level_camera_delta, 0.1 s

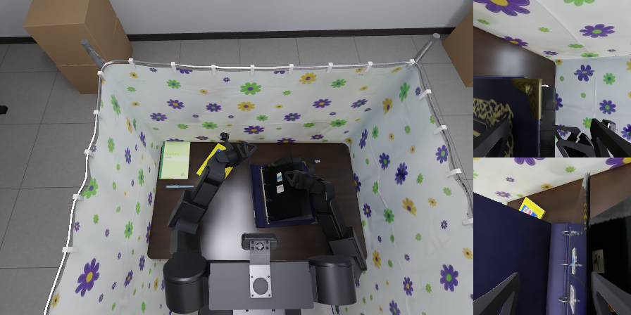R 226 1079 387, -57 60 56, 78 61 13, 62. L 43 1002 466, 76 45 47, 49 -87 5, 71. Camera 1289, -1 92 40, 100 1 0

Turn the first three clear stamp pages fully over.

R545556504491500497508 L500500500500500500499
